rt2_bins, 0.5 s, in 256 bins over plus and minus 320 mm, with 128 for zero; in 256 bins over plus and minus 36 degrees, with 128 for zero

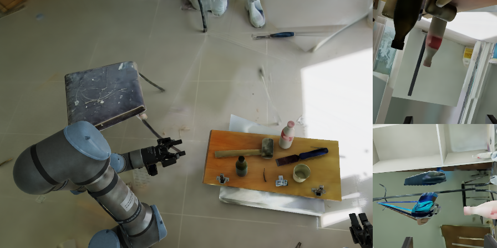R 329 -541 316, 88 43 19, 13 16 -98, 65. L 450 133 334, 50 -86 -10, 82 50 -29, 66. Camera 36 -195 1439, 41 27 -87, 26 -95 -17

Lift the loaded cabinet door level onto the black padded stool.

0 132 126 95 126 136 98 64 140 126 99 62 199 159 64
